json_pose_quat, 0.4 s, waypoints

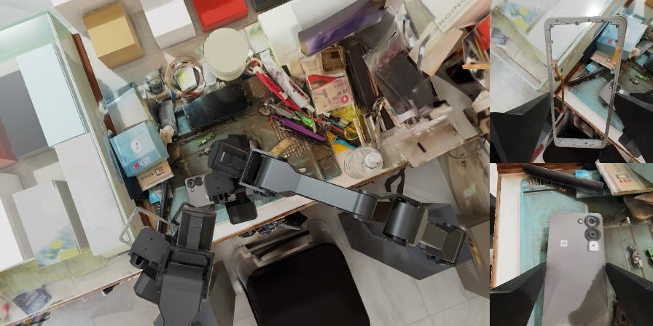R 310 114 33, 4 50 -86, 99 -13 -3, 69. L 240 251 215, 33 29 -90, 63 -78 -3, 71. Camera 265 73 1220, 6 -3 -100, -37 -93 0
{"right": {"position": [0.310, 0.114, 0.033], "rotation": [0.183, -0.726, -0.636, -0.189], "gripper": 0.069}, "left": {"position": [0.240, 0.251, 0.215], "rotation": [0.088, -0.920, -0.321, -0.207], "gripper": 0.071}}

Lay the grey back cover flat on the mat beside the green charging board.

{"right": {"position": [0.312, 0.115, 0.036], "rotation": [0.180, -0.725, -0.634, -0.199], "gripper": 0.065}, "left": {"gripper": 0.063}}
